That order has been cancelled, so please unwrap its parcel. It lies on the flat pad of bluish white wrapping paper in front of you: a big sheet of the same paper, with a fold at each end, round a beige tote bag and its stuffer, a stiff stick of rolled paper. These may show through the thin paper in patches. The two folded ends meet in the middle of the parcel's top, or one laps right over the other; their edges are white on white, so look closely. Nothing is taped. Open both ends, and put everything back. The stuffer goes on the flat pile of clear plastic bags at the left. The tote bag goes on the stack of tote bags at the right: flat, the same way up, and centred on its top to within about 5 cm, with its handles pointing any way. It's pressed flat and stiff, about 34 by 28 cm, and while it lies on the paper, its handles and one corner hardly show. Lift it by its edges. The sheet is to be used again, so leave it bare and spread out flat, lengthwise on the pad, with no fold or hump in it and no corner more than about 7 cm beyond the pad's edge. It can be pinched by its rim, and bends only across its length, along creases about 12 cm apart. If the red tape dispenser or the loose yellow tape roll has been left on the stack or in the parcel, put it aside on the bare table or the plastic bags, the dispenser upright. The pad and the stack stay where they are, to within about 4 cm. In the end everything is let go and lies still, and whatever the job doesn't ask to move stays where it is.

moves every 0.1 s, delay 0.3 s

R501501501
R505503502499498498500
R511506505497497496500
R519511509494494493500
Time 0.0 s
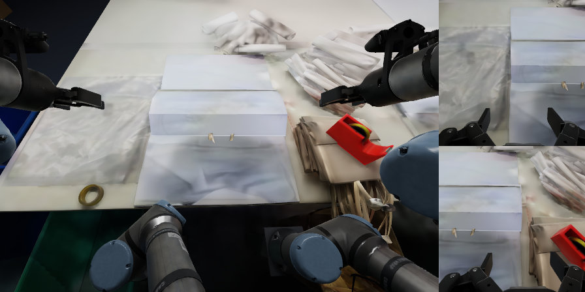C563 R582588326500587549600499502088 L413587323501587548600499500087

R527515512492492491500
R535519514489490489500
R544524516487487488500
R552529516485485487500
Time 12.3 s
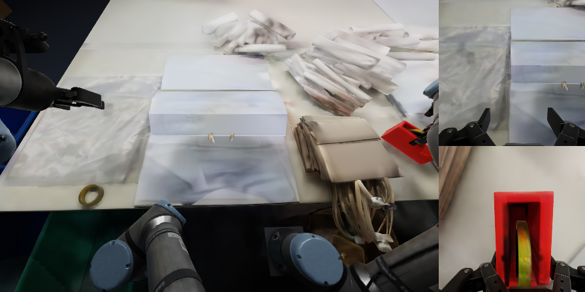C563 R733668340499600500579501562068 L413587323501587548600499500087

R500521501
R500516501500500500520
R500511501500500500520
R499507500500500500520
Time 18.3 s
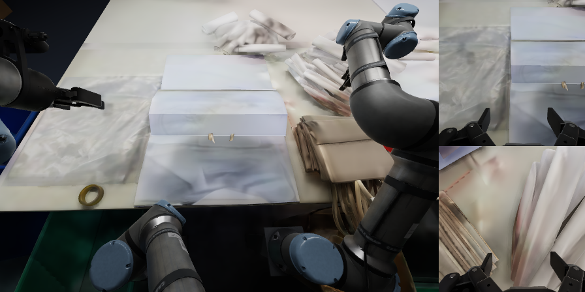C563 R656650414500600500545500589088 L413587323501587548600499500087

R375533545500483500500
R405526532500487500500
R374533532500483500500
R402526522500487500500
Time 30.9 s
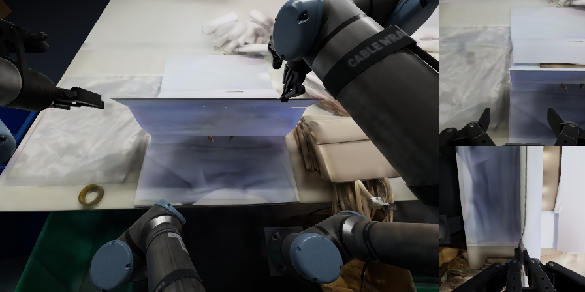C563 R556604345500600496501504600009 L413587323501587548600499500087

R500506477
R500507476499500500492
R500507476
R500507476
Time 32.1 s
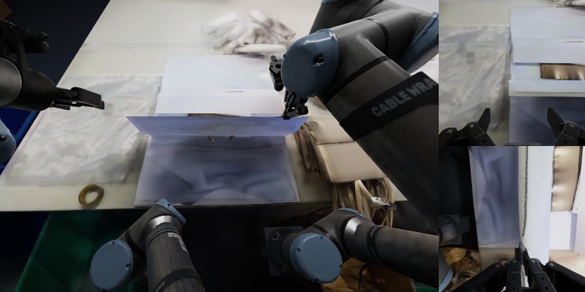C563 R556608329500600493501507600009 L413587323501587548600499500087

R499510477
R499510477499500501492
R499508481
R500509482
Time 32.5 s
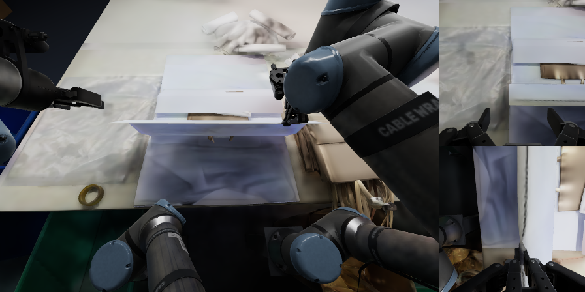C563 R556611324501600492501508600009 L413587323501587548600499500087

R500510482499500500492
R500511481
R500512480
R500512479499500500492
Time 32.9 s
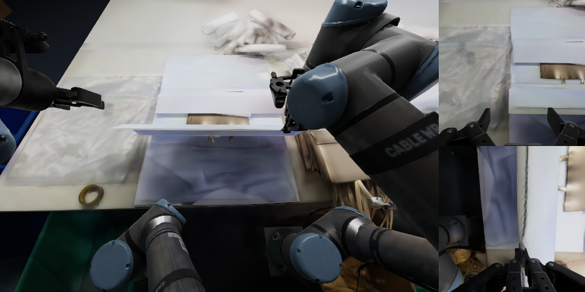C563 R556613319500600492501508600009 L413587323501587548600499500087

R500513479
R500513479
R500513479499500500492
R500511483
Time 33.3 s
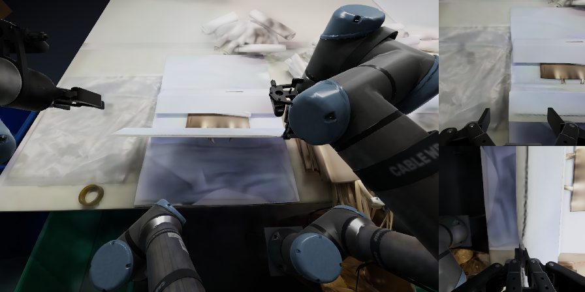C563 R556616314500600491501509600009 L413587323501587548600499500087

R500511483
R500512484499500500492
R500514483
R500515482
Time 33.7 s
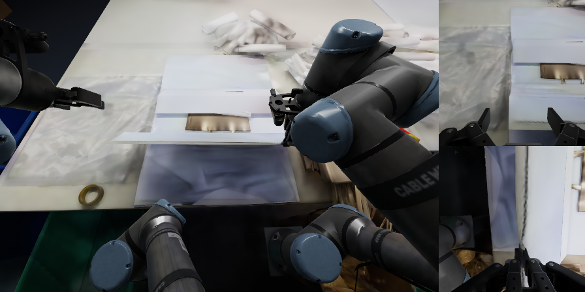C563 R556619310500599490501510599009 L413587323501587548600499500087

R499516481499500501492
R499516481
R499516481
R500516481499499500492
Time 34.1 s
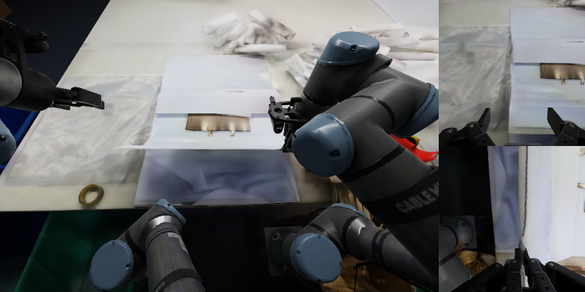C563 R556622306501599489501511599009 L413587323501587548600499500087

R500513485
R500514485
R500514486499500500492
R500516485
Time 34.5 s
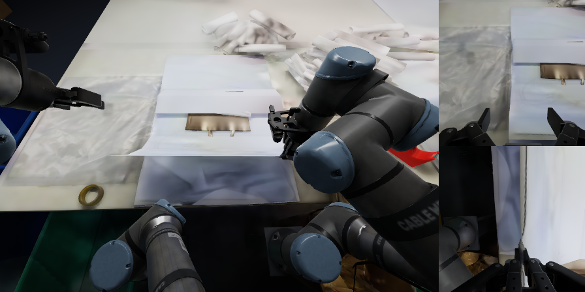C563 R556626301500599488501512599009 L413587323501587548600499500087

R500517484
R500518484
R500518483499500500492
R500519483
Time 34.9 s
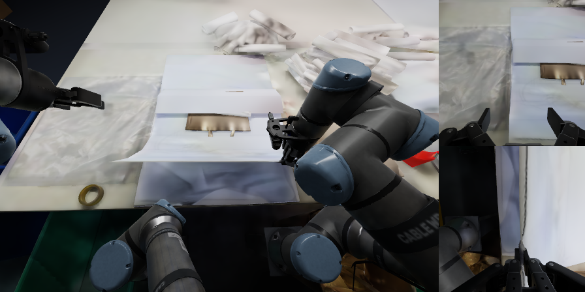C563 R556630297500599487501513599009 L413587323501587548600499500087

R500519483
R499515487
R499515487499500500492
R499516488
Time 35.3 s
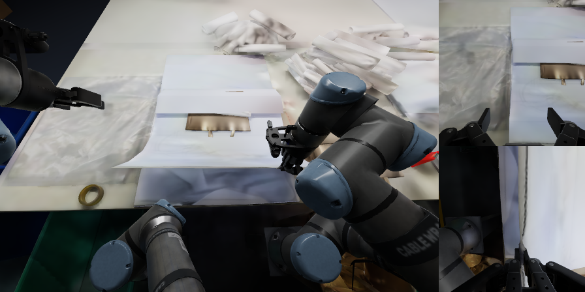C563 R556635293501599487501513599009 L413587323501587548600499500087

R500518487
R500519487499500501492
R500520486
R500520486499500501492
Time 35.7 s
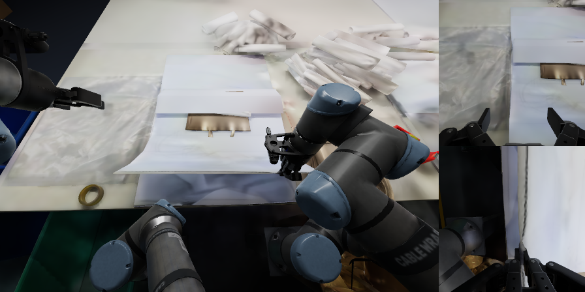C563 R555638291501599486501514599009 L413587323501587548600499500087

R500520486
R500520486499500500492
R500517489
R500517489
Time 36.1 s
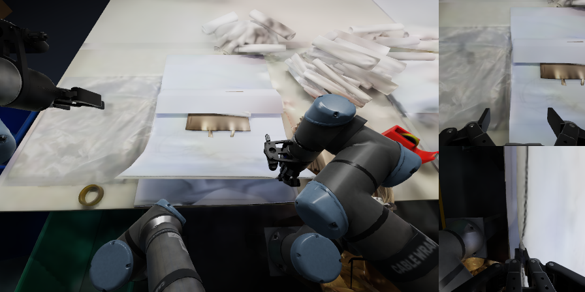C563 R556643287500599485501515599009 L413587323501587548600499500087

R500518489499500500492
R499519489
R499520488
R499521488499500500492
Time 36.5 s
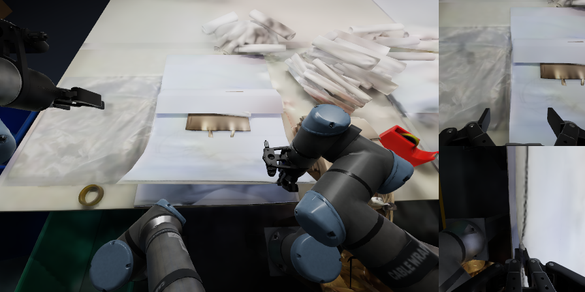C563 R556647284500599484501516599009 L413587323501587548600499500087

R500521488
R500521488
R500521487499500500492
R500517490
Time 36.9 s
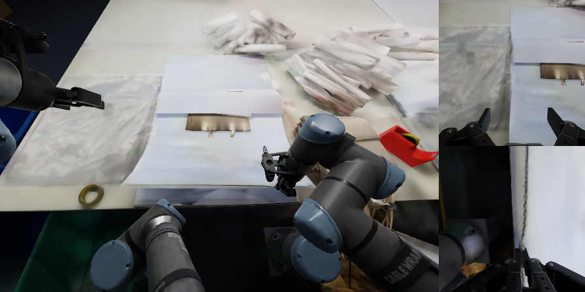C563 R555652282500599484501516599009 L413587323501587548600499500087

R500518490
R500518491499500501492
R500520490
R499521490499500501492
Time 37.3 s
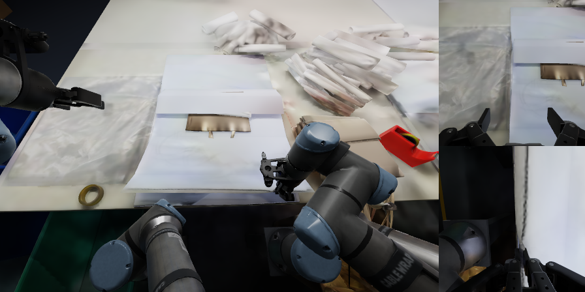C563 R555657279501599483501517599009 L413587323501587548600499500087

R499522490
R499522489499500500492
R500523489
R500523489498499500492
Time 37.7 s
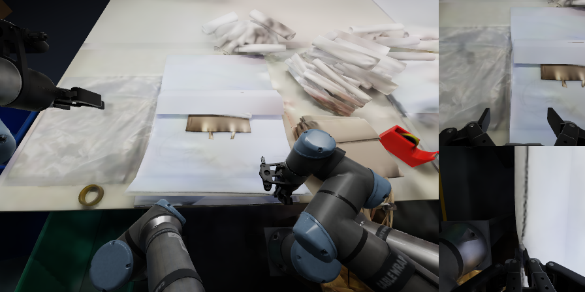C563 R555661277500598482501518598009 L413587323501587548600499500087

R500518491
R500518492
R500519493
R500521493
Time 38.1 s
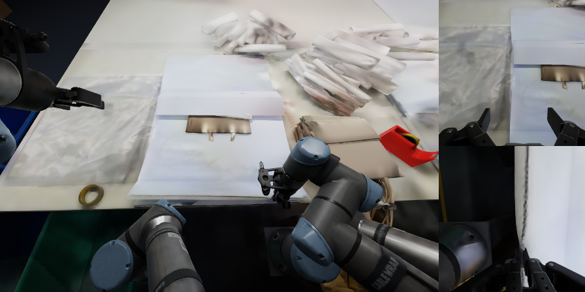C563 R555667274500598481501519598009 L413587323501587548600499500087

R500522493
R500523492499500500492
R500524492
R500524492
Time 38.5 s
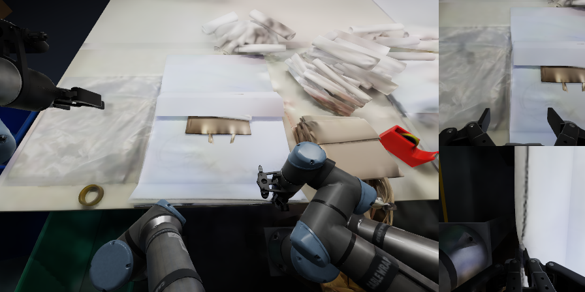C563 R555671272500598480500520598009 L413587323501587548600499500087

R500524492
R500520494
R500520494499500500492
R500520495
